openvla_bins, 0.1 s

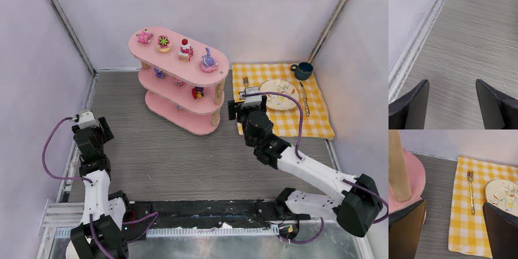R 179 -103 849, -6 -84 54, 98 -14 -11, 70. L -385 -6 923, -34 -65 68, 94 -31 16, 60. Camera 955, -1 -50 -87

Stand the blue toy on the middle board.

136 126 131 123 129 126 208 128 128 128 128 128 128 176
